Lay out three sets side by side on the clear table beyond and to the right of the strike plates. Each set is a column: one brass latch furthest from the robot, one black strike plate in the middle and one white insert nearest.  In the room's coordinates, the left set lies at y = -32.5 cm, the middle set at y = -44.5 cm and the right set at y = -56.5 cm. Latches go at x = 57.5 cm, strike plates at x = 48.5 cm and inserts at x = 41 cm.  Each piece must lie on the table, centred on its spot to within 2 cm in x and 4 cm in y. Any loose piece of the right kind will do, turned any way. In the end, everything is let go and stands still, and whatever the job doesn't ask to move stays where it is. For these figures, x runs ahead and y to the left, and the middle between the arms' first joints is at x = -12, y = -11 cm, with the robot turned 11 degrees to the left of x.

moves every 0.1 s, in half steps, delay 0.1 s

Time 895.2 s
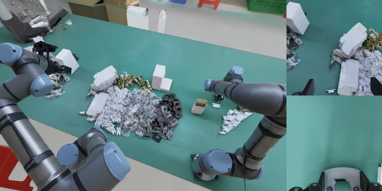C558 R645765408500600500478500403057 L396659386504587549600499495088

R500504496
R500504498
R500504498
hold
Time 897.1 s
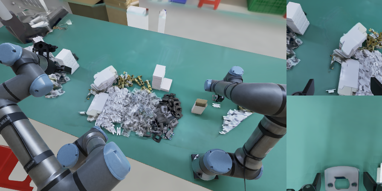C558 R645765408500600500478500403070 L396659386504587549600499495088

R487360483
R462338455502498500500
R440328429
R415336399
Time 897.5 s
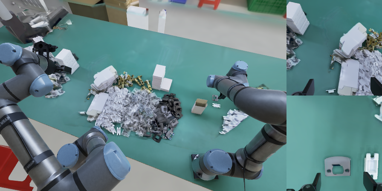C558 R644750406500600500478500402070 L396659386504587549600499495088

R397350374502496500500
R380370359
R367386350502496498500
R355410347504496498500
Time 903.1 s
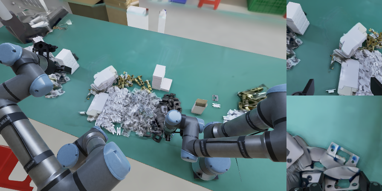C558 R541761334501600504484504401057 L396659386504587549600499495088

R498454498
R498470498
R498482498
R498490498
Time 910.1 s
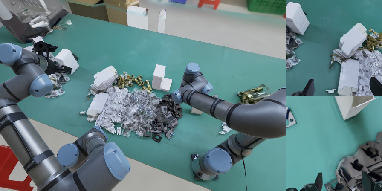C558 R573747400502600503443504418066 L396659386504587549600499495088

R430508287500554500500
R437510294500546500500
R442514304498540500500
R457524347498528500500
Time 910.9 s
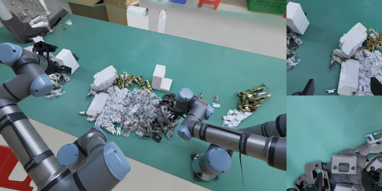C558 R558750357503600502419503442066 L396659386504587549600499495088

R499508490
R500504494
R500504496
hold
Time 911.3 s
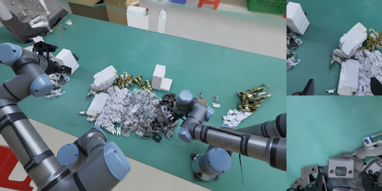C558 R558751355503600502418503443066 L396659386504587549600499495088

hold
hold
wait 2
R502518504496500504500
R502536506493500509500
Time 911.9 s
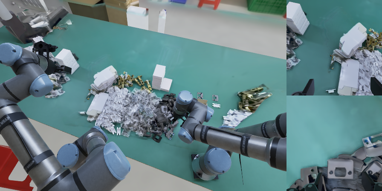C558 R558751355503600502418503443066 L396659386504587549600499495088

R500560504491500513500
R500578504489500515500
R498572502493500513500
R500560500495500508500
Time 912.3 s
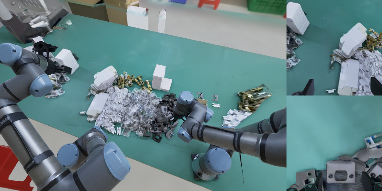C558 R558756355499600499418499443066 L396659386504587549600499495088

R500544498
R500534498
R500522498
R500514500
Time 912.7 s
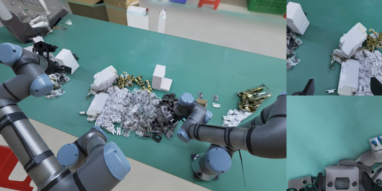C558 R557764355496600497418495443066 L396659386504587549600499495088

R500508500
hold
hold
hold
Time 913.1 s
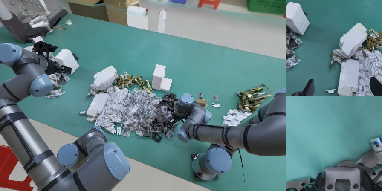C558 R557765355495600497418494443066 L396659386504587549600499495088

hold
R500500500500500500474
R500500500500500500474
R500500500500500500474
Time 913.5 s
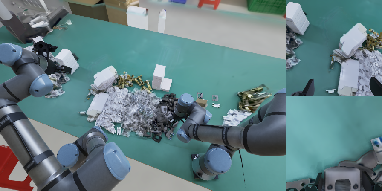C558 R557765355495600497418494443066 L396659386504587549600499495088

hold
R500486500500500500484
R500474500500500500484
R502452502500500500484
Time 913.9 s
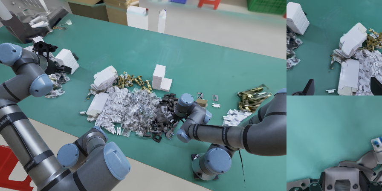C558 R558765355496600497418494443057 L396659386504587549600499495088

R500432504
R500432504
R500436504
R500454502
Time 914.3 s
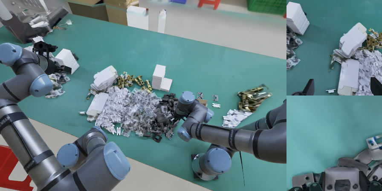C558 R558758356496600496418494443057 L396659386504587549600499495088

R500470502
R500482502
R500490502
R500494500
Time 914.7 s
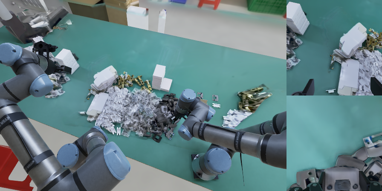C558 R558754356496600496418494443057 L396659386504587549600499495088

hold
hold
hold
hold
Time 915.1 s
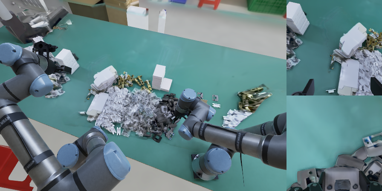C558 R558754356495600497418494443057 L396659386504587549600499495088

hold
R503490510500498500490
R508476521500494500490
R523474562500484500490
R538476599500474500490
R556484640500460500490
R568492669500448500490
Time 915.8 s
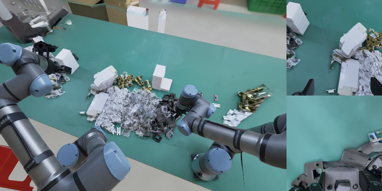C558 R560751362495600497421494438057 L396659386504587549600499495088

R579496686500438500490
R588500697500430500490
R595500701500426500490
R599502703500426500490
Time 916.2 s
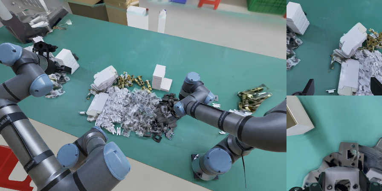C558 R567750380496600496436494424057 L396659386504587549600499495088

R600508698500430498490
R600512695500436498490
R587534661498448498490
R573552631498460500490
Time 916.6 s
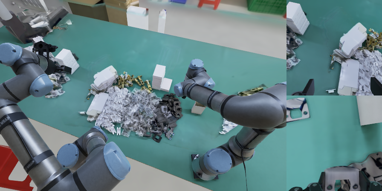C558 R579750407498600495464495407057 L396659386504587549600499495088

R551576586498474500490
R532592552500484500490
R518582529500492500490
R511570513
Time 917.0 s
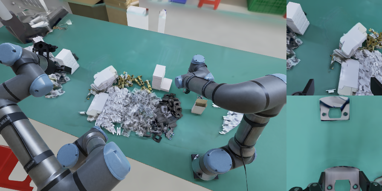C558 R586757420499600494477494403057 L396659386504587549600499495088

R506548503
R506532500
R504518498
R504510498
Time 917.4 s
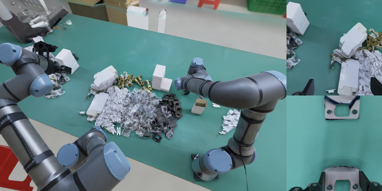C558 R587763421498600495478494403057 L396659386504587549600499495088

R504506498
R504506498
R502504498
hold
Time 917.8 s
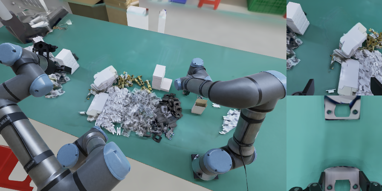C558 R587764421499600494478494403057 L396659386504587549600499495088

hold
hold
hold
R500498500500500500514
R500498500500500500510
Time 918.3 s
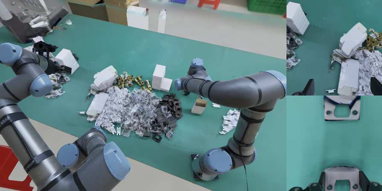C558 R587765421499600494478494403057 L396659386504587549600499495088

R500498500500500500510
R500498500500500500510
R500498502500500500505
hold
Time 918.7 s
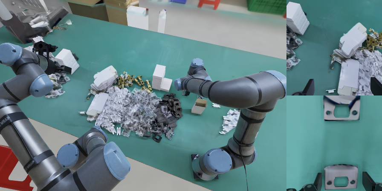C558 R587765421499600494478494403068 L396659386504587549600499495088

hold
R500496502
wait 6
R498476500
R498450502
R477424490
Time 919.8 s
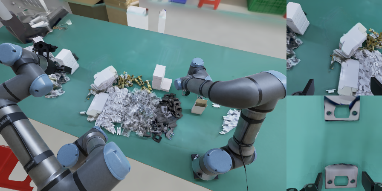C558 R587764421499600494478494403066 L396659386504587549600499495088

R456408478
R410414449500496500500
R369426422502494500500
R335446401502492500500
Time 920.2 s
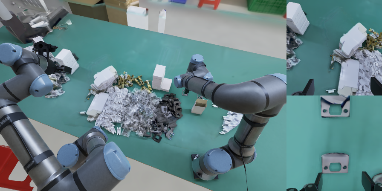C558 R582754419499600494478494403066 L396659386504587549600499495088

R314464385502490500500
R303476376502488500500
R299482372502488500500
R297486370502486500500
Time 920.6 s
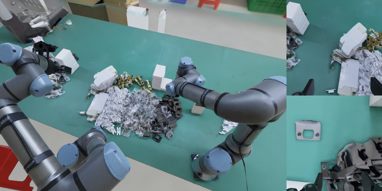C558 R561748406499600495482495402066 L396659386504587549600499495088

R297488370502486500500
R297492370502486500500
R297492370502484500500
R297496370504484500500
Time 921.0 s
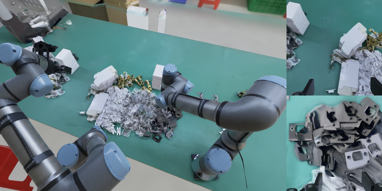C558 R539746393499600496487496401066 L396659386504587549600499495088

R295496368504484500500
R295500368504484500500
R293502368504486500500
R295508368502486500500
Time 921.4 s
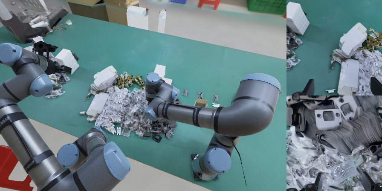C558 R512746376500600498495498400066 L396659386504587549600499495088

R295512368502486500500
R295518368502486500500
R295522368502488500500
R303528372502490500500
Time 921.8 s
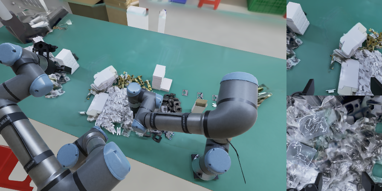C558 R487746360500600499500499400066 L396659386504587549600499495088

R309532377502490500500
R349538400502492498500
R385546423
R428538450
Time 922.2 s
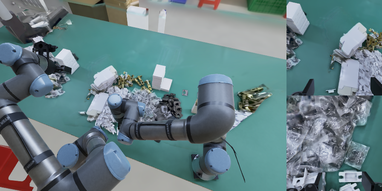C558 R466749348500600500504500400066 L396659386504587549600499495088

R458528471
R477518484
R489510493
R496508496
